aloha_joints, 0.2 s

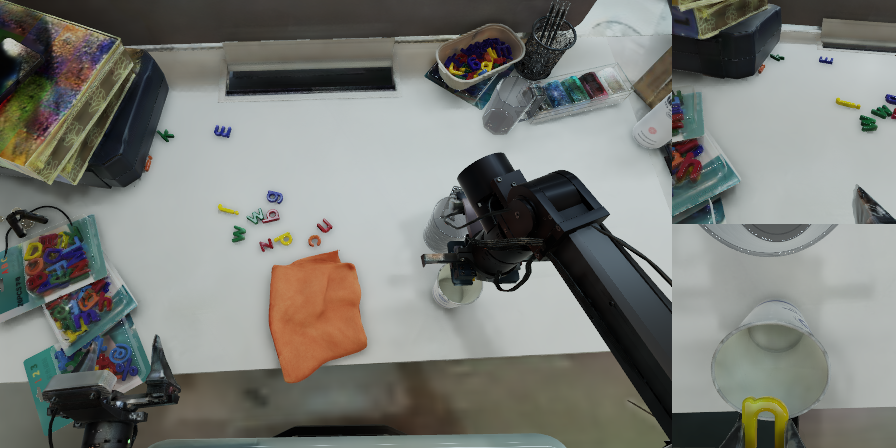R joints 19 101 93 -80 0 20, 313 -200 134, 1 0 -100, -4 -100 -1, 19. L joints 3 3 1 -8 -1 -1, 241 306 117, 98 3 -20, 3 -100 3, 88. Camera 158 11 755, 37 -3 -93, -6 -100 0
[0.053, 0.059, 0.017, -0.134, -0.016, -0.015, 1.00, 0.324, 1.764, 1.630, -1.402, 0.001, 0.347, 0.22]

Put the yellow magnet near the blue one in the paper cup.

[0.053, 0.059, 0.017, -0.134, -0.016, -0.015, 1.00, 0.323, 1.772, 1.634, -1.408, -0.004, 0.348, 0.16]
